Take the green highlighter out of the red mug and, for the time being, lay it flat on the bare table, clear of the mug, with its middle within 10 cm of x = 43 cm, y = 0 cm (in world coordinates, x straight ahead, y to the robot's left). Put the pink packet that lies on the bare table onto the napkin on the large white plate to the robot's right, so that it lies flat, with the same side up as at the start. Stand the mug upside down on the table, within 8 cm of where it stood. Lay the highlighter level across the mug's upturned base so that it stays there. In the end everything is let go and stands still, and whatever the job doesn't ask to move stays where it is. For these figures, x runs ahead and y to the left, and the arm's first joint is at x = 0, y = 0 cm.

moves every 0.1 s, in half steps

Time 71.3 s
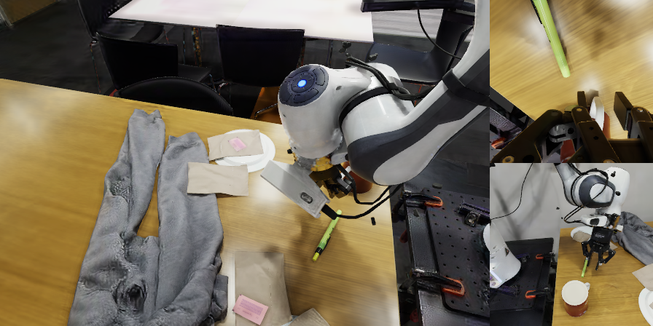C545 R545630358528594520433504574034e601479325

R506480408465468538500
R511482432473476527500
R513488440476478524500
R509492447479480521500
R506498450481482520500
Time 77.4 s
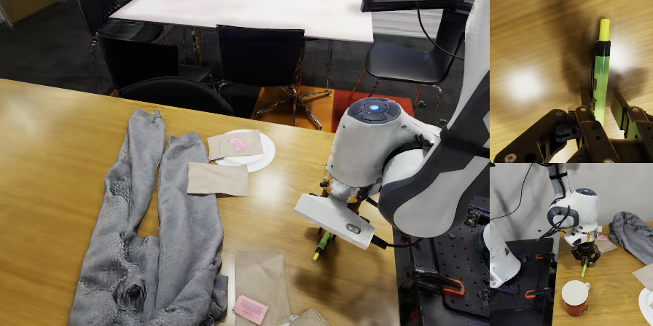C545 R546647341500600500417500556028e594483326

R500498500500500500472
R500498500500500500472
R502498499500500500474
R502500499500500500483
R502500501500500500486
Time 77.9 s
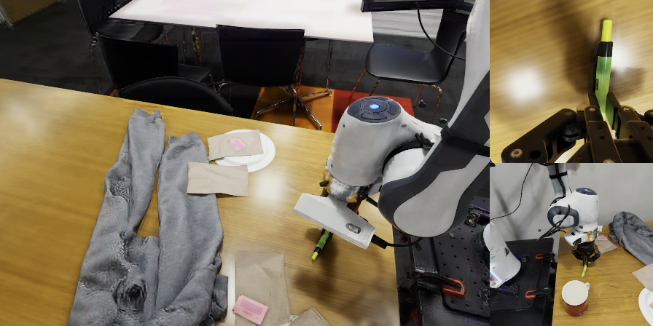C545 R546646341500600500417500556014e595483326

R502500501500500500486
R502500501500500500486
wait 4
R502474501
R501448502
R508408514
R518374524
R536360543
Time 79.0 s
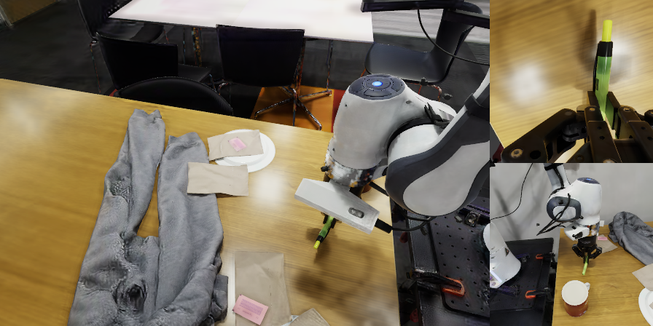C545 R546636345501600500416501555014e606478327

R551358558
R564372574
R572384585
R570410585
R563430583
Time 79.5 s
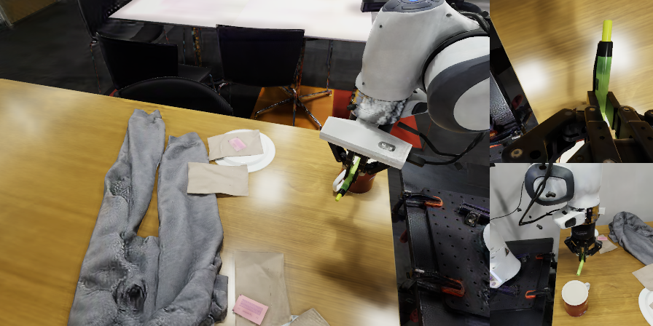C545 R557615359501600499417501556014e635470332

R557446577
R540466555
R539480559
R541490567
R550494581
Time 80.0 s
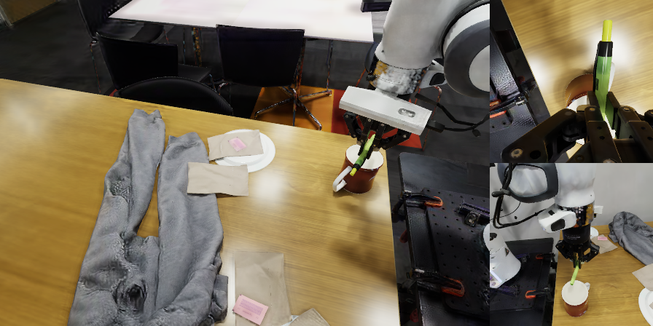C545 R565610370500600498418501557014e648471333

R539496566
R536514562
R529528554
R527538554
R519536549
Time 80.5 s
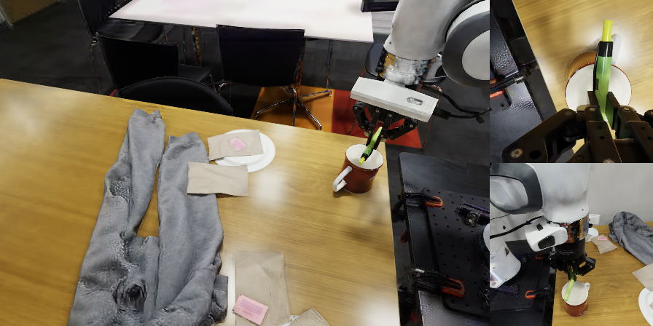C545 R572612378499600497418501557014e649471334

R510540541506498498490
R504542532506498498490
R500544527506498498490
R496542522
R494538521
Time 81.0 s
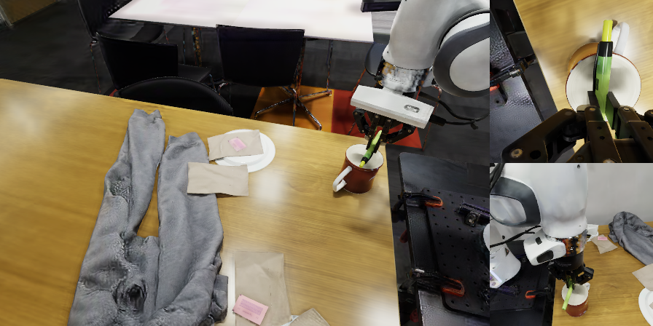C545 R574617381500600498418502557014e642471336

R491530519
R491528519
R491526519
R491526519
R491524519
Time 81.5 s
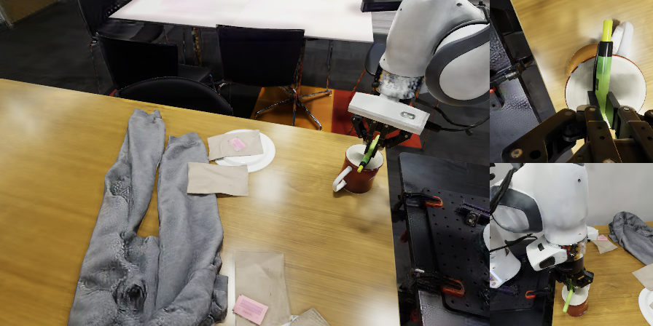C545 R574621381501600497418502557014e637471337

R491520519
R493514519
R491510519
R491508519
R491506517
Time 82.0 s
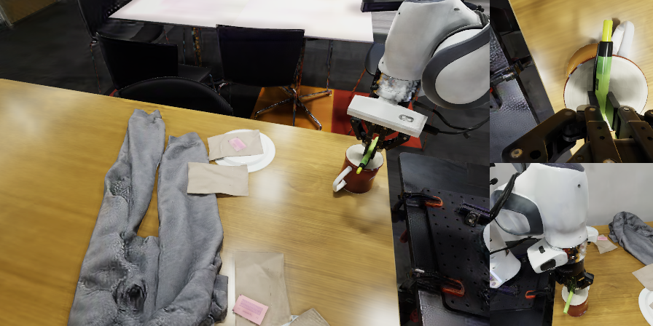C545 R574622381500600498417501556014e635471337

R493506517
R493504512
R495502510
R496500507
hold
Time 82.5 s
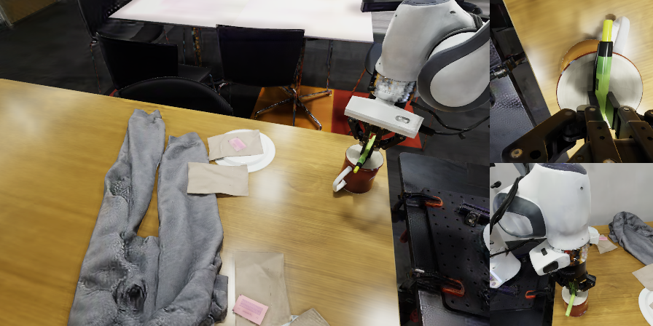C545 R573623383500600500417501556014e632471337

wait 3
R501498498
R501498498
R501498498
R501498498
R501498498
R501498498
R501498498
R501498498
R501498498
R501498498
R501498498
R501498498
R501498498500500500514
R503500497500500500512
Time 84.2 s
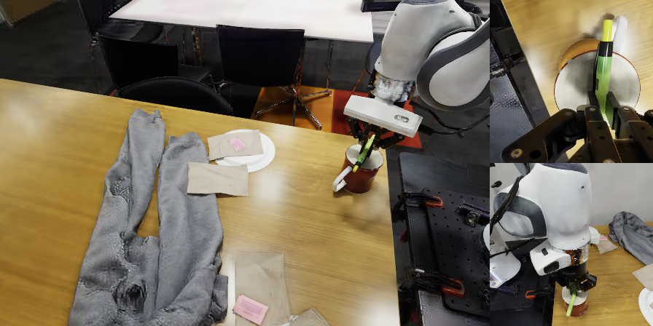C545 R573623384500600500417500556014e632471337

R503500497500500500512
R503500497500500500511
R503500497
hold
hold
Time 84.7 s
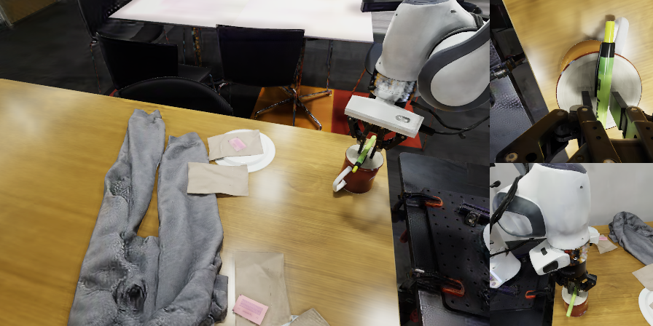C545 R573623383500600499417500556026e633471337

hold
hold
hold
hold
hold
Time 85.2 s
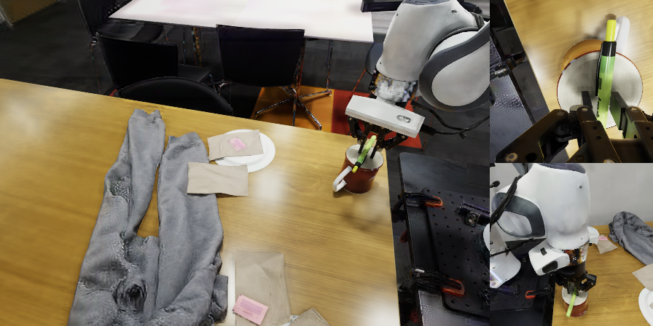C545 R573623383500600500417500556026e633471337

R498482501500500500524
R498464501500502500524
R498432501500502500522
R494404502501502502513
R492394502
